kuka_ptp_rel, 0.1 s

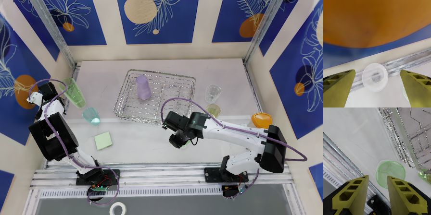R joints 63 76 60 -59 7 13, 142 -76 129, 22 17 -96, 76 -65 6, 36. L joints 31 92 58 -15 -26 -30, 316 582 126, 27 69 -67, 94 -33 5, 92. Camera -191 -7 950, 52 0 -85, -2 -100 -1

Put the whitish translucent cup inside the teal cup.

R: PTP_REL {A1 0.01, A2 0.04, A3 -2.08, A4 2.21, A5 0.07, A6 0.00}
R: GRIP(35.8)
L: PTP_REL {A1 -0.02, A2 0.98, A3 -1.62, A4 2.60, A5 -0.02, A6 -0.05}
L: GRIP(93.0)
